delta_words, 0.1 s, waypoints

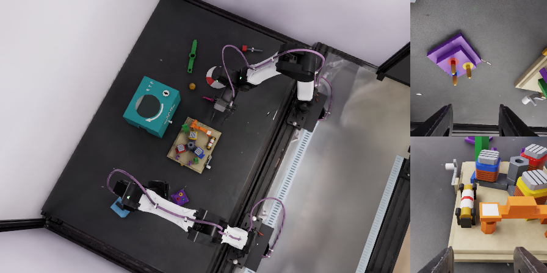R 55 1307 363, -42 37 -83, -90 -3 44, 40. L -134 1250 65, 35 93 15, 1 -16 99, 32. Camera 1369, 0 98 22, 100 0 0

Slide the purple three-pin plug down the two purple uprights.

R up 1 away 1 tipaway 0 close 1 L right 1 up 8 near 20 tipnear 2 ccw 15 tipright 5 close 1
